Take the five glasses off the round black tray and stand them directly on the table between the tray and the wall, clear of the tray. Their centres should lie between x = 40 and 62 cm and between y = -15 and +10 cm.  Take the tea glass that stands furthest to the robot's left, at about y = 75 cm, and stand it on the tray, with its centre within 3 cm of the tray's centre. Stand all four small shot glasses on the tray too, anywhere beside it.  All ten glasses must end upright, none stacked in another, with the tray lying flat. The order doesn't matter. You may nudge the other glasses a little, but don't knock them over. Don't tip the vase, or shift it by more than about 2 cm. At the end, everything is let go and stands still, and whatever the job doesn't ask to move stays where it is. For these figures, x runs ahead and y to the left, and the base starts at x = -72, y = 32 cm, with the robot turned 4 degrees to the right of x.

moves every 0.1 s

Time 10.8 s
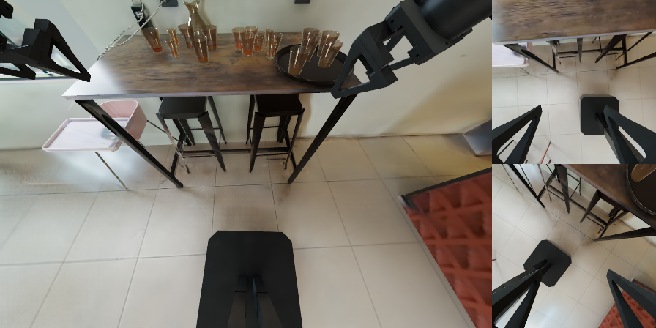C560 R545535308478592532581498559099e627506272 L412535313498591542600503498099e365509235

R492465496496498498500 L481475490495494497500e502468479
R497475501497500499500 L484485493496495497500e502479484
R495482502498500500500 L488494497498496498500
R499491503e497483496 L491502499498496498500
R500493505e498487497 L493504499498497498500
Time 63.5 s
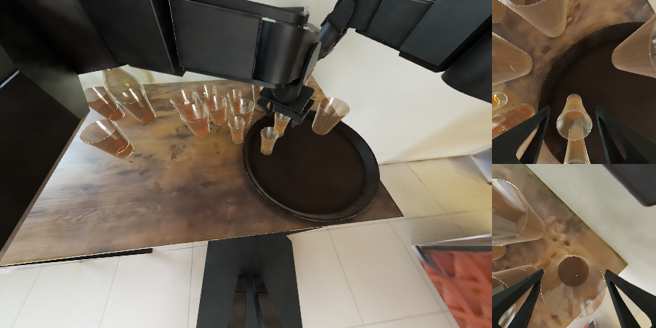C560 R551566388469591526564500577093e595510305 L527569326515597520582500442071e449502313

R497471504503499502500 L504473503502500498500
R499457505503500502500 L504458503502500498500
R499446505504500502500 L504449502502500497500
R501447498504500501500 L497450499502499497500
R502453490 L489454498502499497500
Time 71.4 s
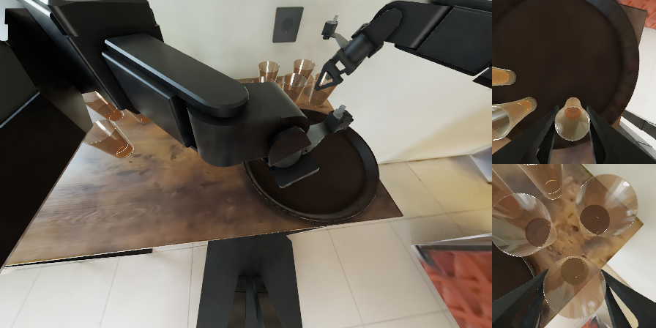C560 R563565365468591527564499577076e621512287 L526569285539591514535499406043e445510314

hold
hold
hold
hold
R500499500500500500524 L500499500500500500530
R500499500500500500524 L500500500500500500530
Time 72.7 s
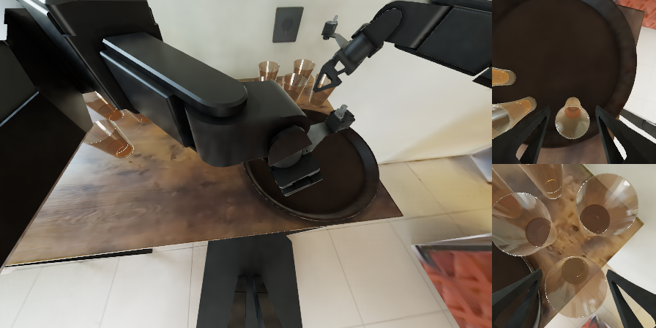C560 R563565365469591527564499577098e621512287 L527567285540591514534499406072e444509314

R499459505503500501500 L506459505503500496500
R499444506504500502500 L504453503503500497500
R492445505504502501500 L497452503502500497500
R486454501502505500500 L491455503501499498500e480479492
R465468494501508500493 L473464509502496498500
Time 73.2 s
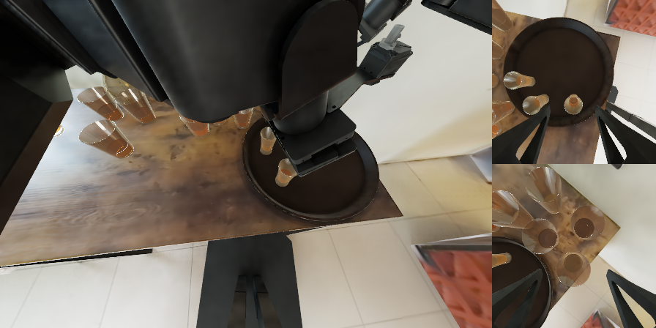C560 R562547366471591531571499570097e620505288 L526547286543589515534500406072e438500310

R445475489500510499493 L458472513502494498500
R429484482499511498487 L441484516502492500505
R422488482499513498492 L435490517502492499505
R422492480497512498488 L431496517501491500505
R425494481497513498492 L430497518501490500500
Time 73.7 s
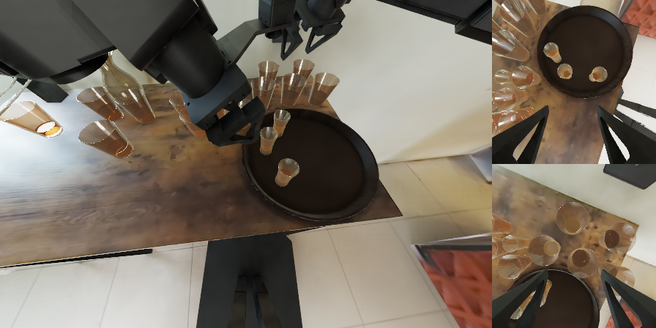C560 R530544360483593532589501545078e601500300 L497542294541588522543503410076e403500293

R428493483497515498487 L431499516500490500505
R428493484497516498492e425475521 L430498517500489500500
R433500486497515498489e424478515 L430497520500488500505
R443505492497516497493 L430497524500487500500
R459516495495514498492 L428496525499487499500
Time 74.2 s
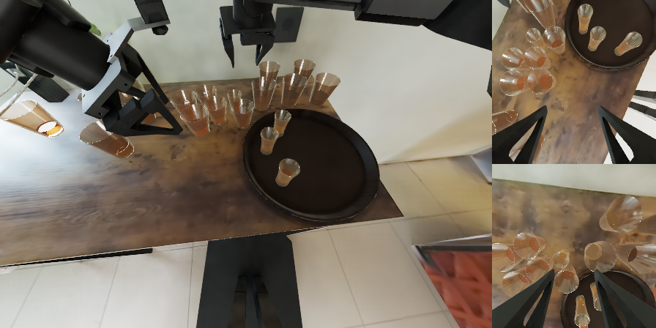C560 R498546352494595529598500519060e568495310 L465543300537589526552504415082e375506259

R469523498496512498500 L426496525500487499500
R484525499497508499500 L425496525500486499505
R494522501497505500500 L425496524499486500505
R499509502499503500500e495498500 L424496524499486500506
R501501504e496491498 L423497523499486499500
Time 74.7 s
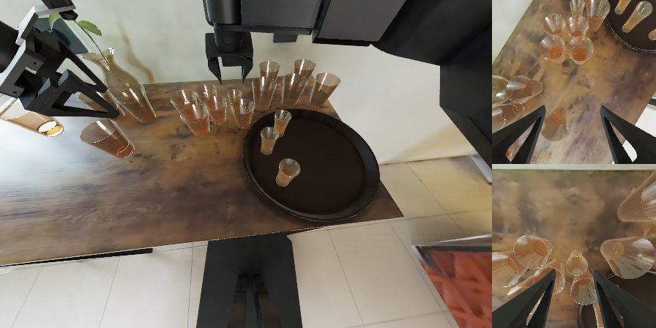C560 R491557350497597524599501511057e557499312 L433542309533589530562504422087e368507234

R502495505 L421499521499486500500
R500490505 L421498521499486500500
R500492504 L421499520499487499505
R500493504 L420501518499487499505
R500494503 L419502517498486499506
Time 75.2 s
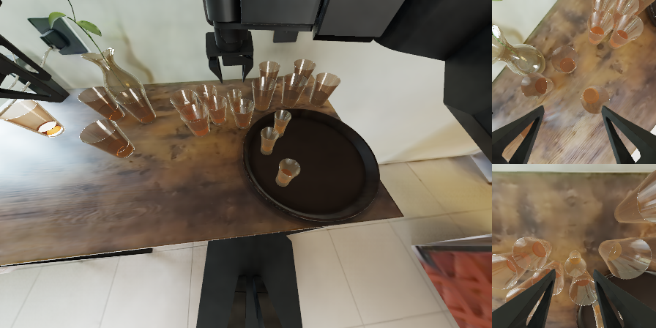C560 R491555351498597526599500510057e557497311 L401541318528590535572505431092e367507228

R501496502 L419501516498485499500
L420501516499486498505
L421502517499487498500
Re499493498 L428510517498488498500
Re499493498 L433516515497488498500
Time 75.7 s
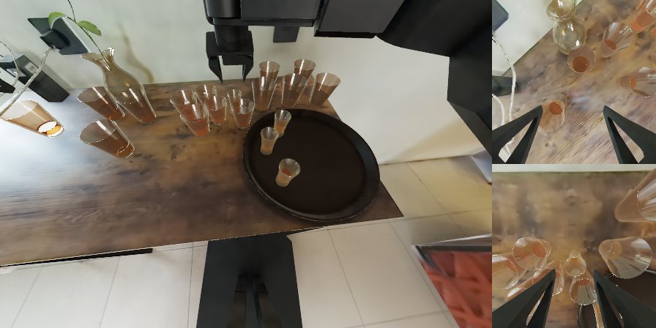C560 R491555351498597525600500509057e557496311 L367543325523590537581503442096e368507234

R501497502 L444525508496490498500
L453529505497491498500
L470526501497493499500
L481520500498494499500
L491510499
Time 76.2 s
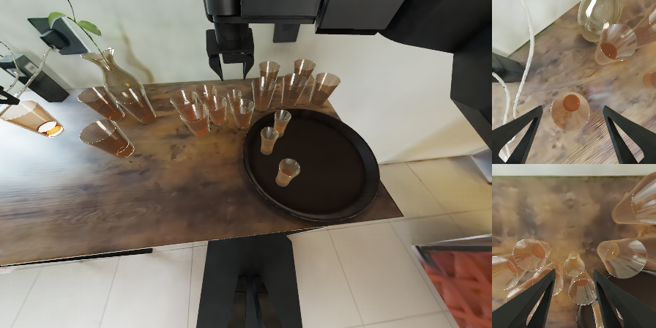C560 R492555352498597526600500509057e556495311 L353553328522590537586500449096e369508242

L494505498
L496501499
L496501499
L496501499
L496501499
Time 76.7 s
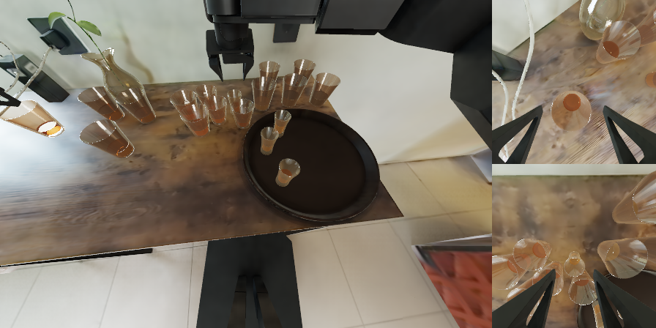C560 R491555352498597526600500509057e556495311 L353554328522591537586500449096e369509243

L497501499
hold
hold
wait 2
R501504500 L500505500
R502508499 L500510500
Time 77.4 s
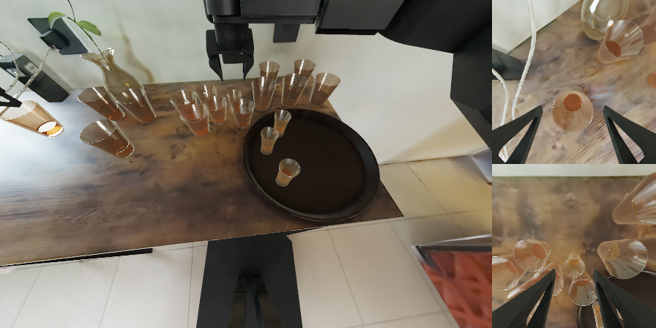C560 R491555352498596527600500509057e556496311 L352555328521590537587500450096e369509243

R502517499 L500520499
R503527498 L500526499
R502533496 L499523498
R502531497 L498517499
R501523497 L498507501
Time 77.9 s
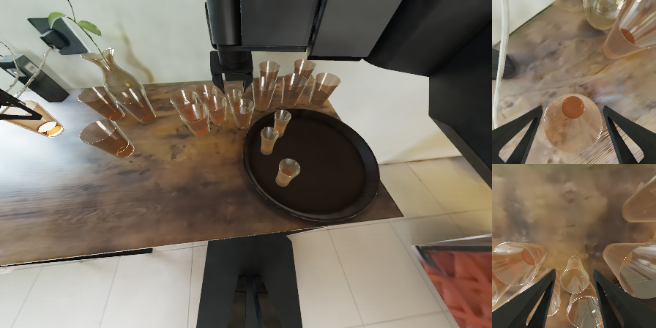C560 R491565352498596526600500509057e556503312 L352565328521591537587500450096e369510244

R501518497 L499503499
R501509498
R501505499
R501503499
R501503499
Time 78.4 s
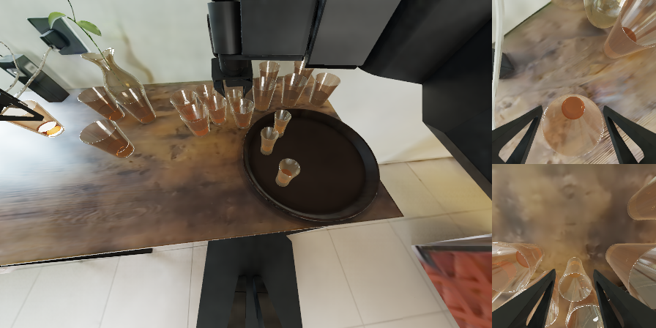C560 R491568352498597526600500509057e556506313 L352565328521591536587500450096e369511245

R501503498499500500460 L499499499500500500460
R501503498499500500460 L499499499500500500460
R501503498499500500460 L499499499500500500460
R501503499499500500460 L499499499500500500460
R501503499499500500460 L499499500500500500460
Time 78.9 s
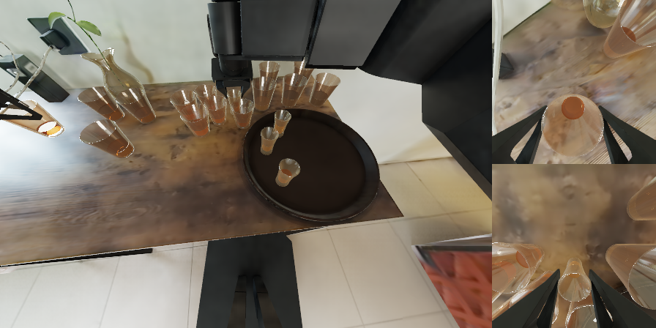C560 R491568352498596526600500509044e556506313 L352565328522591536586500449079e369510245

R501502499 L499499500500500500460
R498491501500500501490 L499487502501499501490
R496479504501500502490 L499475504502500502490
R495465507502500502490 L501463506504501501490
R495454510504500502490 L505455508506501499490
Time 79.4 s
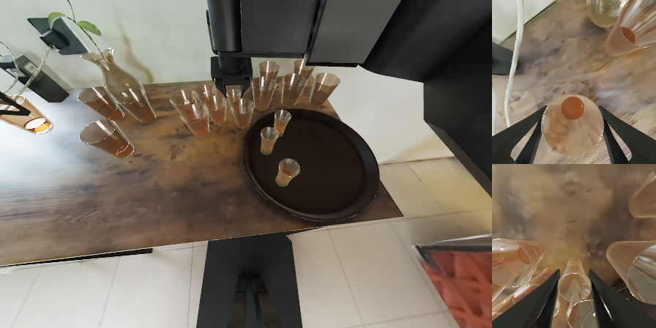C560 R491565351497597524600501510044e557503312 L350559327518592534587501451079e369509244

R497440512505501502490 L507450506505501499490
R498438508504501501490 L511447505505502499490
R509438504504500501490 L526446502505505499490
R519439499504499501490 L538448498505507499490
R538450492504499501490 L554459491505510500490
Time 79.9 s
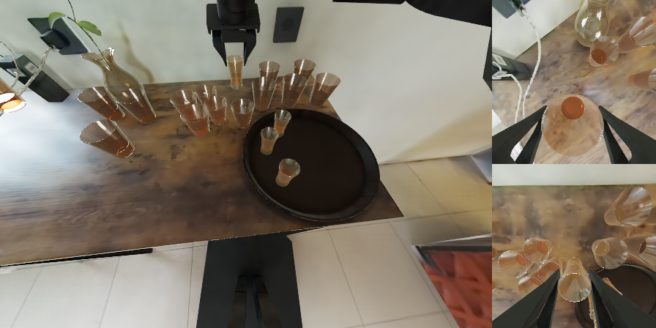C560 R496543352497596526600501509044e562488308 L358540326520592535586500449079e369507239

R549458485504497501490 L564468487505511500490
R555474477503496500490 L572480483504514501490
R557482474503495500490 L575484483504514501490
R557493471502495500490 L575488482504513501490
R559500471501495499490 L574489480504514501490
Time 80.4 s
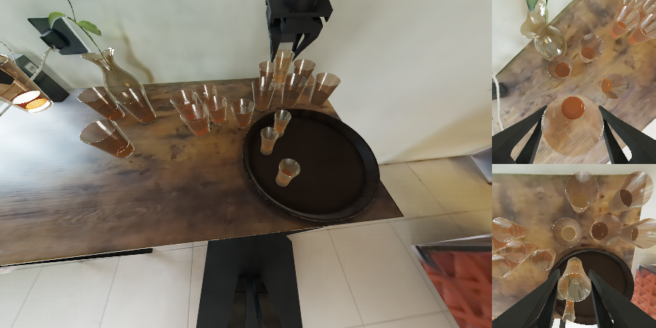C560 R524539342496596526599501513044e590485300 L388535319525591533578501438079e367507229

R554514472500495499490e555502475 L574489479504514501490
R550527474500496498490 L574489479504513500490
R537534480500497498490 L573490479504513500490
R524538485500497499490 L573491478504513501490
R513536489 L572491479504513500490
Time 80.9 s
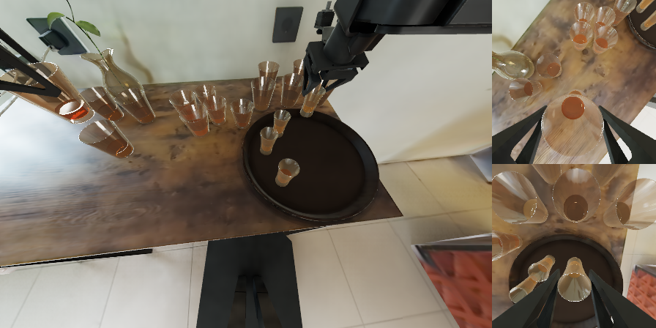C560 R544556333496597525599500516044e610493293 L418535310530590531569501428079e367507228

R507529492 L573491479504514500490
R503519497 L564493481503513501490
R502515498 L557493482503512500490
R501509500 L546497484501509500490
R501507500e503510500 L539502484500508500490
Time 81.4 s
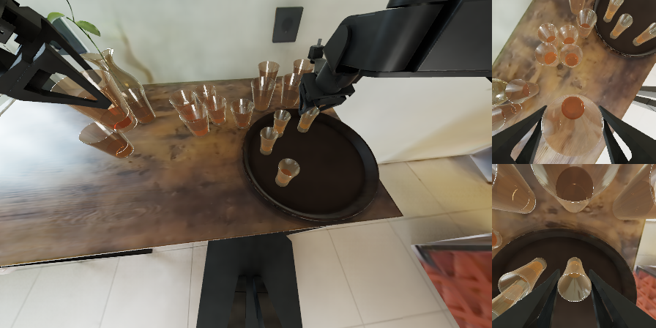C560 R545567332497597525599499517044e611501294 L443535303534590527560501420079e369506238

R500503501e503507500 L529505486499507500490
R500503498 L522508486497506501490
R499501499 L513505491497504500490
L509503492498504500490
L505500495
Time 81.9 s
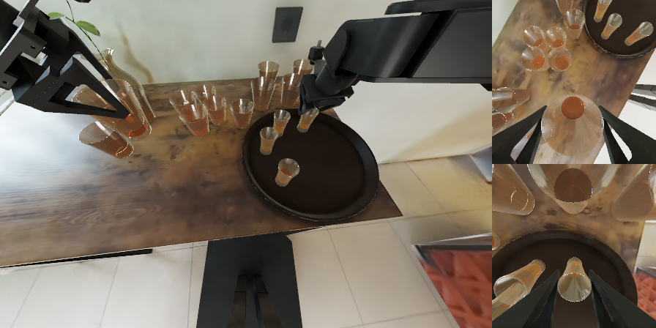C560 R545568332496597526599499517044e612503294 L449537301535591523557499418079e370505243

L505499495
L504499495
L505499495
L504499497
L503498498
L501498499
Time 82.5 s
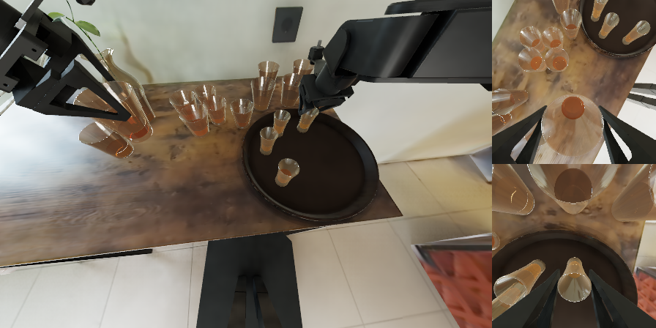C560 R545568332496596526599499517044e612503294 L450537300535591522556499417079e370505243

hold
hold
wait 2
R500501499500499500529
R500501499500499500529
R500501498499499500527
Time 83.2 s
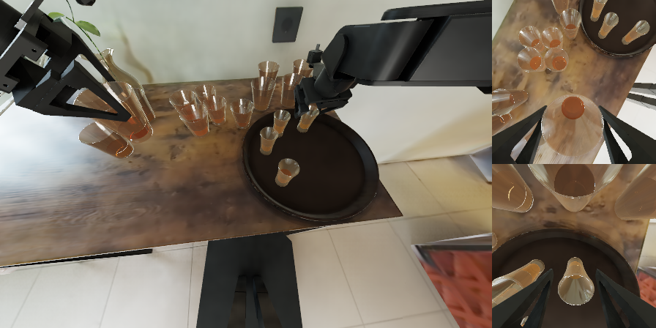C560 R545569331496597525598499518068e612503295 L450537300535591522555499417079e370505243

R500496501501500500508
R500494502
R499494501
R500495501
R498484503502500501500 L506499500
R497472506504500502500 L512499501500501500490
R497460506504500502500 L525499501501504500490
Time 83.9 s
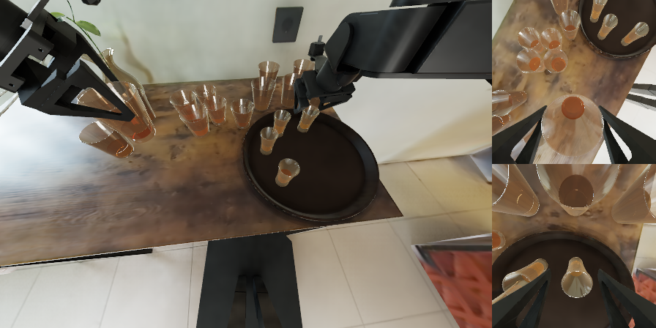C560 R544564332495596527598500518071e612500294 L453537300535591522556499417079e371504247

R499456504503500502500 L534499503501505500490
R500452503503500501500 L546500502501507501490
R502451501 L554500503501507501490
R511455501502499500500 L563500503501509501490e539477568
R521460501 L566500504501509501490e548475568
